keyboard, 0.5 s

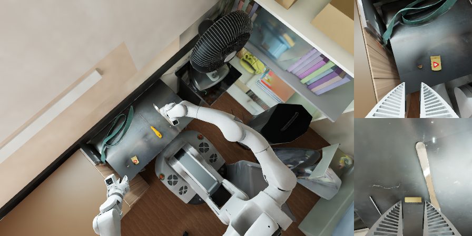R -80 1278 338, -17 94 30, -88 0 -48, 41. L -324 1154 -119, -15 95 28, 89 1 45, 27. Camera 1300, 0 98 21, 100 0 0

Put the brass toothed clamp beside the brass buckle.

R> f3 L> z2
